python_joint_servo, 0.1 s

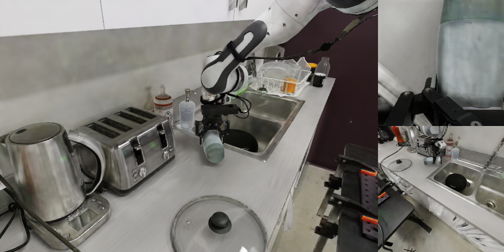R joints -17 56 7 -89 4 134 36, 632 -90 215, -15 19 -97, 79 62 0, 75. Camera 296 624 703, 47 -75 -46, -84 -54 2
arm.servo_j([-0.302, 0.974, 0.128, -1.548, 0.062, 2.330, 0.637])
arm.gripper.move(0.075)

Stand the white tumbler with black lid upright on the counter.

arm.servo_j([-0.300, 0.953, 0.127, -1.566, 0.059, 2.333, 0.642])
arm.gripper.move(0.035)
